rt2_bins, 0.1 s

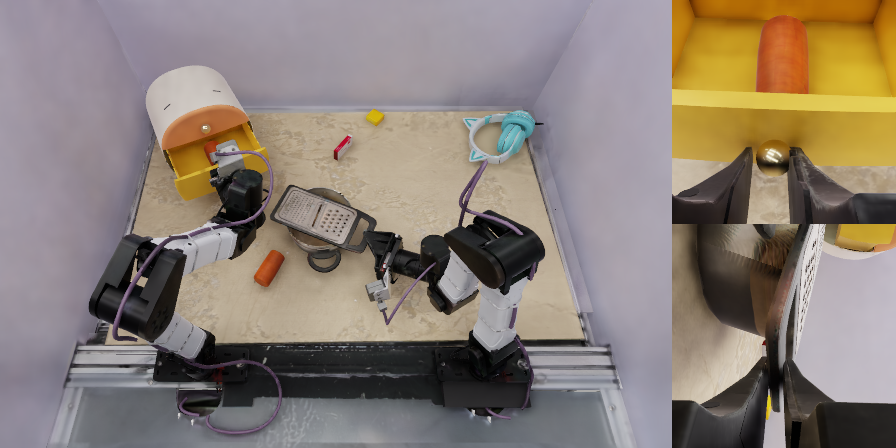R 283 -60 79, 40 89 -22, 9 20 98, 9. L 401 271 151, 85 47 -23, 48 -88 -3, 22. Camera -161 18 974, 47 0 -88, 0 -100 0

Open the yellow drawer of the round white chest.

0 128 128 128 128 128 128 255 126 127 128 128 128 128 255
